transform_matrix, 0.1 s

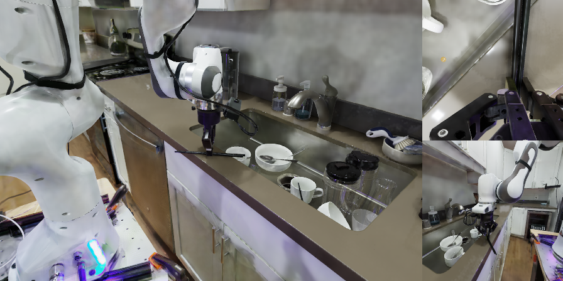R 437 101 13, 1 -1 -100, -73 -68 0, 12. Camera -17 -506 467, 53 70 -48, 79 -61 -1
matrix: 0.682 -0.731 0.005 0.437 -0.731 -0.682 -0.007 0.101 0.008 0.001 -1.000 0.013; gripper: 0.012

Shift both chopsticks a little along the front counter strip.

matrix: 0.682 -0.731 0.003 0.435 -0.731 -0.682 -0.008 0.101 0.008 0.003 -1.000 0.013; gripper: 0.000
